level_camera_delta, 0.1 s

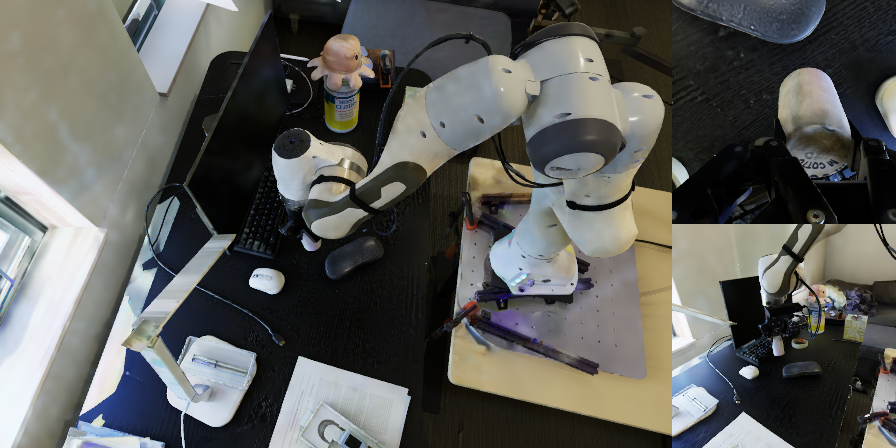R -68 960 482, 2 100 -1, -68 1 -74, 42. Camera 1102, 1 89 46, 100 -1 0

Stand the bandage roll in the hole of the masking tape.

R512491541500500503460
